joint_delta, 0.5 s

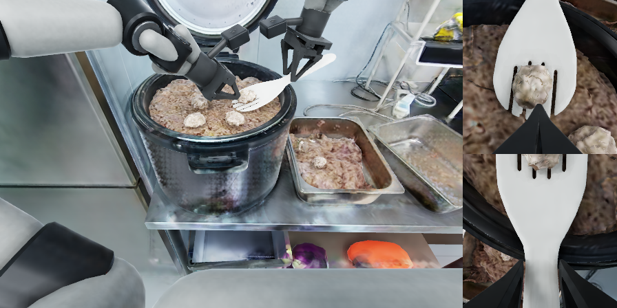R joints -92 26 -75 -60 22 4 -83, 580 -82 318, -6 22 -97, 95 33 1, 32. L joints 38 141 75 -118 109 28 -28, 526 50 293, 29 -65 -70, -91 -41 0, 0. Torso joints 646. Base. Camera 65 61 571, 70 0 -71, 0 -100 0

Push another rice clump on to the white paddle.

R496556488465607522522489 L445416474474515621537500 B500500500
